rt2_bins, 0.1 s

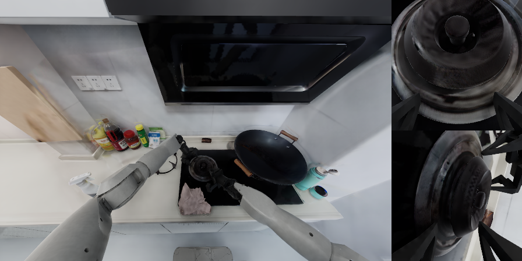R 518 -48 39, 70 49 -52, 42 30 85, 49. L 624 76 22, -33 -55 -77, -85 52 0, 88. Base. Camera 155 62 756, 74 0 -67, 0 -100 0

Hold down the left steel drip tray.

0 128 128 128 128 128 128 115 128 128 128 128 128 128 0 128 128 128
